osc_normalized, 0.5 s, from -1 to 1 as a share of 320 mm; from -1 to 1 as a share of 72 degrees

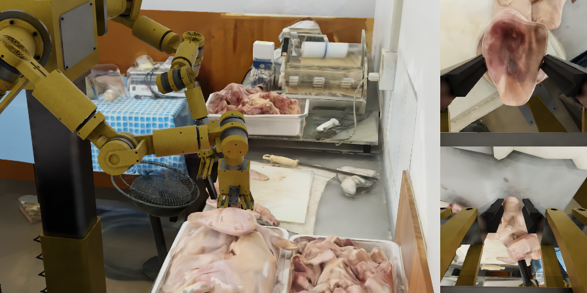R 531 -160 34, -3 37 -93, -100 -8 0, 29. L 473 -18 37, 34 -18 -92, -53 -85 -3, 80. Camera 779 -1714 940, -17 90 -40, 98 19 0

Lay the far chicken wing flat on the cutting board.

[-0.004, -0.034, 0.060, 0.000, 0.000, 0.000, 1.00, 0.000, 0.000, 0.000, 0.000, 0.000, 0.000, 0.11]
